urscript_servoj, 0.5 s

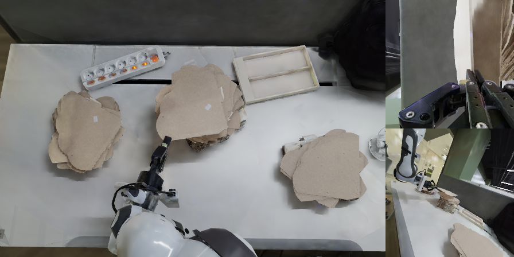R joints 40 31 7 -133 -112 98 72, 536 244 182, 94 -34 -9, -8 3 -100, 5. Camera 255 167 1193, 30 0 -95, 0 -100 0
servoj([0.7022, 0.5383, 0.1281, -2.3134, -1.9544, 1.7188, 1.2632])
rq_move(241)

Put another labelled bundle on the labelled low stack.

servoj([0.8140, 0.6243, 0.1998, -2.1920, -2.0596, 1.7239, 1.2096])
rq_move(255)
